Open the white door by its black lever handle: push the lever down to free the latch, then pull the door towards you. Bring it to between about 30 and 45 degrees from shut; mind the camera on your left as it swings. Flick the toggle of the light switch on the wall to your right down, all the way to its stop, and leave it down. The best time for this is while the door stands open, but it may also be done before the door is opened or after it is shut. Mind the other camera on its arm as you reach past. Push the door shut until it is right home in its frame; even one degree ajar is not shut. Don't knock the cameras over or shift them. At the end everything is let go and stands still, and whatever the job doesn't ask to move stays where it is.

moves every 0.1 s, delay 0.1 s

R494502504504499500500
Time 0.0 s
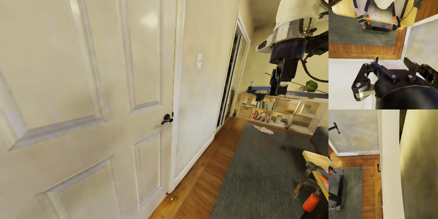C519 R601520338492598483441482421087e690429267

R488503507507498501500
R475507515514496501500
R465511520519494500500
R452518527526490499500
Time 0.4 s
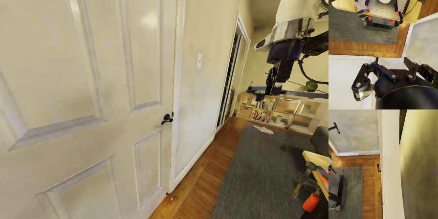C519 R597520341490599490443486419087e688428267

R441523532530487498500
R431529535533483498495
R425533537533480497495
R423537538532477496492
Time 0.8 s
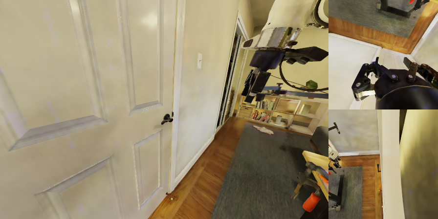C519 R580526349488597520456513411084e679426271

R422539540530475494500
R423538542528474494492
R441528533518482496500
R440527533517482496500
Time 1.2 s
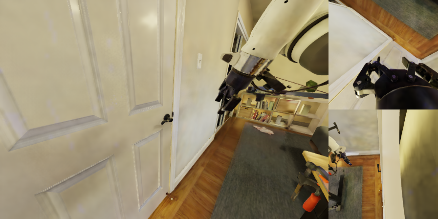C519 R560537358485587547481544412076e661425281

R455517527512487497500
R445521531516482496495
R436528534520478495495
R428536540523473493491
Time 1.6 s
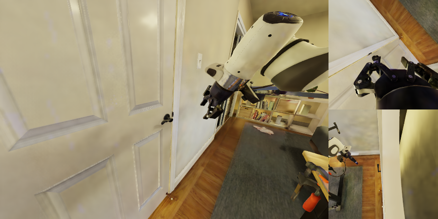C519 R547544365479579557499559419071e648428294

R423543543524472491494
R424545545523472491490
R426544545522473491494
R437538543520476493491
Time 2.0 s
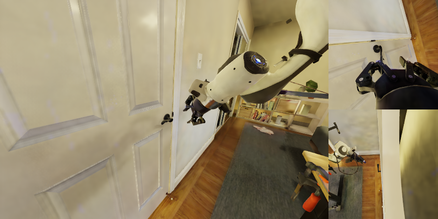C519 R529555375467567566528574439060e634438308

R446532540518479494495
R458523533514484496494
R467516527511488498500
R476507518508493500500
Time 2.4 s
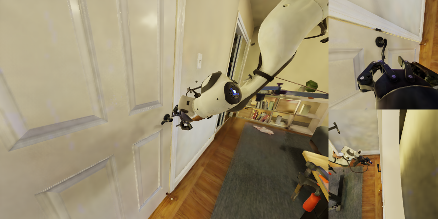C519 R516566384457559568544580459052e623449318

R483501511505496501500
R488497506504498501500
R491495504503499501500
R493495504503499501500
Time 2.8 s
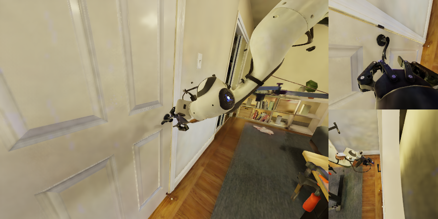C519 R513568387455557569547581463051e620453320

R494496504
R495497504
R497499502
R498500501
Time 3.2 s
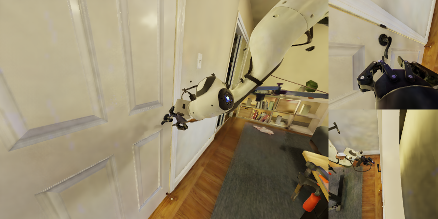C519 R511567388454555569547582466051e620453320

hold
hold
hold
hold
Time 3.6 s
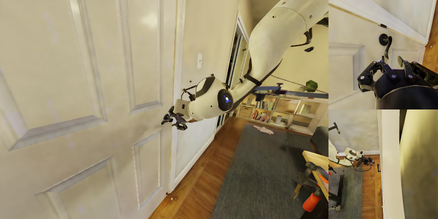C519 R511567388454555570546582466051e619454320

hold
R497502506
R493505512
R487510521
R481516528
R478520531
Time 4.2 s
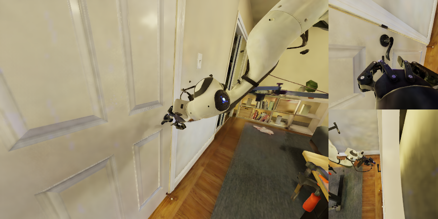C519 R509567392454554571545583466051e618456321

R477522531
R479521526498498498500
R482519521498498498500
R487513514497498499500
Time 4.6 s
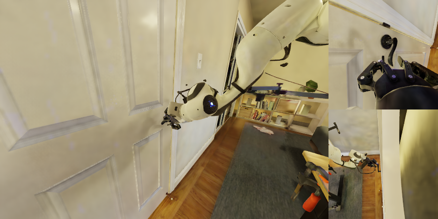C519 R504572400454553571544583467051e614464326

R492508508497498499500
R496504504497498498460
R498502502497498498460
R500501502497499498460
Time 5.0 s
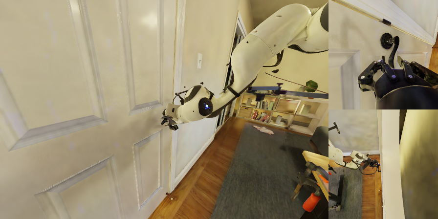C519 R501574402453553571544583467044e612468327

R501502501497499498461
R502502502498500498471
R501502501498500499480
R501503501502500496483
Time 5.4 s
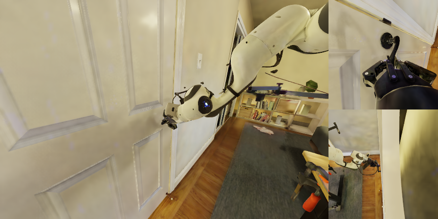C519 R501575402453555570546582466017e612469328

R501505501506500494483
R501509501512500488483
R502512501518501483490
R503515501524501478490
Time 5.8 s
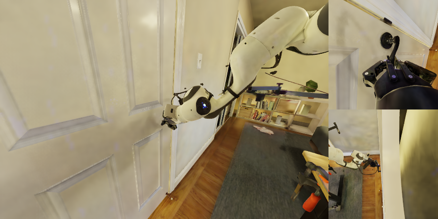C519 R501576402456554572551581470017e611470327

R503516502528501475490
R504516503530501474490
R504516504530500474490
R504514506530500473490
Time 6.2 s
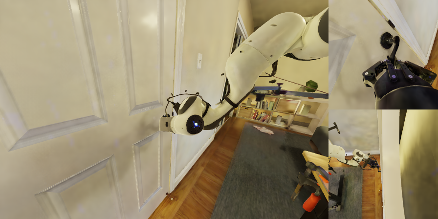C519 R502581403468543585569572489017e604476322

R504513506530500473490
R504511506529500474490
R503509506527499476490
R501506505522499481490
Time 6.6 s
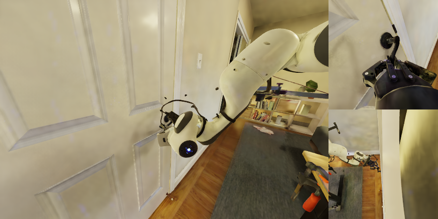C519 R504586405477525594584554506017e598485317

R500504504518499485490
R505504498512500490490
R510504492507501493490
R518504484505503495490
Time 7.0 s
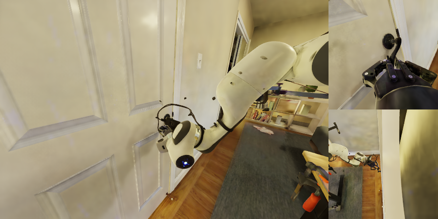C519 R504587406479513597590541514019e594492313

R525504476503505496490
R533503465501507498490
R540503456498508500490
R544500445492509506490
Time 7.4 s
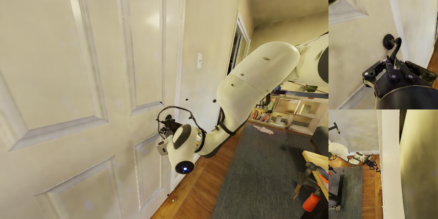C519 R508587402484511598591540511019e594490311

R546496437487509512490
R544492432482508519490
R542490430478506524490
R539488431476505527490
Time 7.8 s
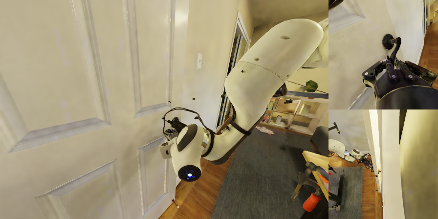C519 R517585389493520598587550496019e596480307

R537487433475503529490
R535486434474501530490
R534485435475501530490
R536484432476501531490
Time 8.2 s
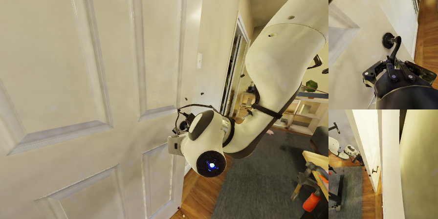C519 R525582375490539591570568478018e604462305

R537483428477501531490
R540485420481500528490
R542488413484500525490
R541493409488500519490
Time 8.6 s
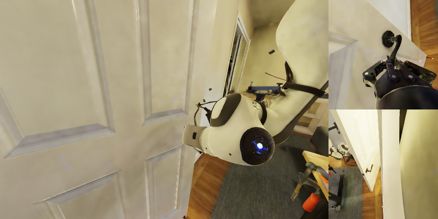C519 R533577359480554582548578460017e615448302

R538495407491500515490
R533496413494501511490
R529496420496503509490
R523494431498504508490
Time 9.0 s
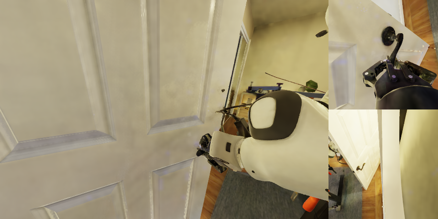C519 R542577335475559576538579452017e622440295

R519493441499505507490
R515492454501505506490
R513492463502505505490
R511492473502504505490
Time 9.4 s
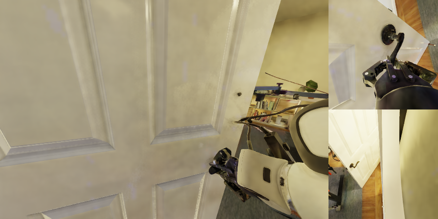C519 R547578316477561575534578447018e623438289

R509492480503503504490
R507492489503502504490
R506492495503501503490
R506492499504501503490
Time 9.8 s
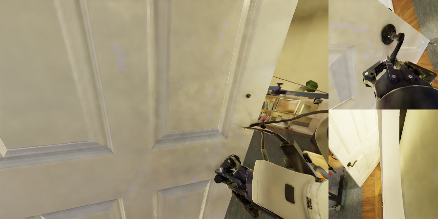C519 R548578310478562575531578445018e623438287

R506492501504501503490
R506492501504501503490
R506492501504501503490
R506492501504501503490
R505493502503500502490
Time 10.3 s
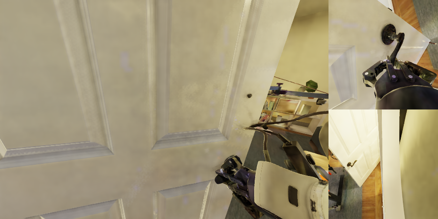C519 R548577309478561576530579446018e623438286

R505494503
R505495505
R505495505
R505495505
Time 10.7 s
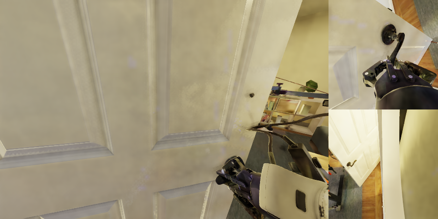C519 R548577309477560577528580446017e623438285

R505495505
R505496505
R505496505
R505496505
R505496505
R505496505502499499534
R505495505502499499534
